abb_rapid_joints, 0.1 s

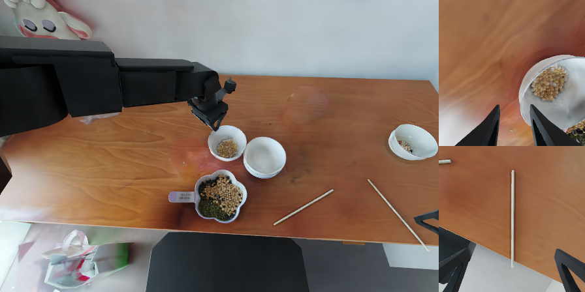R joints 40 47 -32 -104 -51 33 67, 302 -471 104, 25 11 -96, 40 -92 0, 99. L joints 68 -19 -100 75 86 12 -65, 568 48 76, -8 -10 -99, -70 -70 13, 35. Torso joints 140. Base. Camera 216 24 567, 49 0 -87, -1 -100 0
T_ROB_R: MoveAbsJ [40.0,47.0,-32.4,-103.9,-51.1,33.5,66.7], vmax, fine, tool0;
T_ROB_R: g_MoveTo 99.3;
T_ROB_L: MoveAbsJ [67.5,-18.8,-99.8,74.6,85.8,11.6,-65.4], vmax, fine, tool0;
T_ROB_L: g_MoveTo 35.3;
Set_torso [140.0];
Set_base [0.0,0.0,0.0];

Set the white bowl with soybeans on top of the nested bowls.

T_ROB_L: MoveAbsJ [66.9,-18.5,-100.0,73.7,85.6,11.1,-64.9], vmax, fine, tool0;
T_ROB_L: g_MoveTo 36.2;
